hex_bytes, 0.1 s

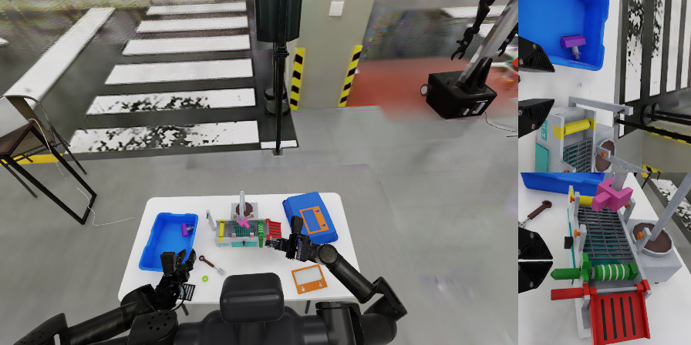R 18 1122 489, -54 75 39, 81 59 0, 2. L -330 1068 428, 3 54 84, 100 -6 0, 30. Camera 1304, -2 77 64, 100 2 0

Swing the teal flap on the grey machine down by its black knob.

7D17B688472487D793E20800800800800800800B4D
